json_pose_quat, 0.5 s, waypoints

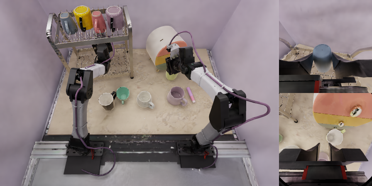R 445 -184 164, 70 29 -65, 43 -90 6, 33. L 656 263 164, 95 30 -1, 30 -95 5, 64. Camera -114 10 858, 49 -1 -87, 0 -100 1
{"right": {"position": [0.445, -0.184, 0.164], "rotation": [0.065, -0.883, -0.215, -0.411], "gripper": 0.033}, "left": {"position": [0.656, 0.263, 0.164], "rotation": [0.093, -0.699, -0.126, -0.698], "gripper": 0.064}}

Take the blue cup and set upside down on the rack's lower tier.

{"right": {"position": [0.454, -0.191, 0.156], "rotation": [0.080, -0.898, -0.198, -0.386], "gripper": 0.034}, "left": {"position": [0.672, 0.273, 0.160], "rotation": [0.116, -0.706, -0.113, -0.689], "gripper": 0.023}}
